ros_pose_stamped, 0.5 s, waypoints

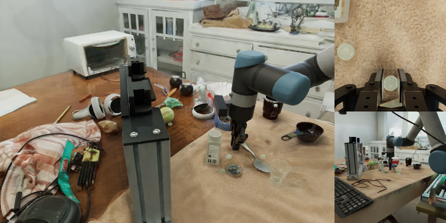R 599 21 20, 0 0 -100, 71 -71 0, 15. Camera 316 595 498, 63 -59 -51, -69 -72 -2
pose: {position: {x: 0.5986, y: 0.0209, z: 0.0199}, orientation: {x: -0.924, y: -0.383, z: 0.000, w: 0.002}}
gripper: {position: 0.0151}

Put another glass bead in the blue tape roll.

pose: {position: {x: 0.6008, y: 0.0192, z: 0.0671}, orientation: {x: -0.925, y: -0.380, z: -0.002, w: 0.001}}
gripper: {position: 0.0001}
